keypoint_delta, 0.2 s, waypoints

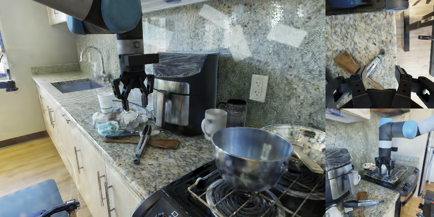R -88 194 603, 2 100 0, -84 2 -55, 53. Camera 413, 0 33 95, 100 1 0

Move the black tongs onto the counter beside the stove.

R505552554502501475491500523
